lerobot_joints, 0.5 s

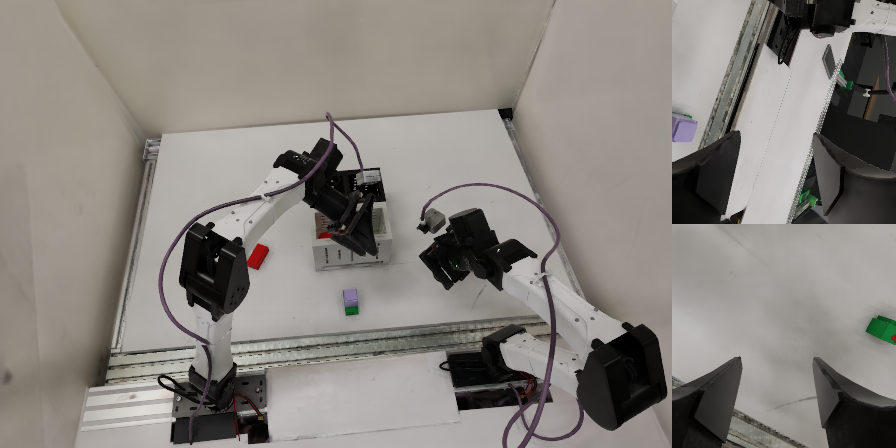R joints 19 57 36 -36 -4 -19, 219 -228 84, 49 24 -84, 61 -79 13, 58. L joints -36 114 104 -67 58 -1, 225 -38 208, -41 -75 -51, -45 -32 83, 62. Camera -184 49 966, 53 -3 -85, -10 -100 -2
{"right_j1.pos": 19.3, "right_j2.pos": 57.5, "right_j3.pos": 35.7, "right_j4.pos": -35.7, "right_j5.pos": -3.5, "right_j6.pos": -19.1, "right_grip.pos": 68, "left_j1.pos": -36.2, "left_j2.pos": 114.4, "left_j3.pos": 103.8, "left_j4.pos": -66.6, "left_j5.pos": 58.4, "left_j6.pos": -0.8, "left_grip.pos": 72}

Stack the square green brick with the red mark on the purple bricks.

{"right_j1.pos": -4.1, "right_j2.pos": 56.1, "right_j3.pos": 29.7, "right_j4.pos": -19.6, "right_j5.pos": -18.2, "right_j6.pos": -23.7, "right_grip.pos": 69, "left_j1.pos": -36.5, "left_j2.pos": 116.1, "left_j3.pos": 105.7, "left_j4.pos": -67.3, "left_j5.pos": 58.5, "left_j6.pos": -1.4, "left_grip.pos": 74}
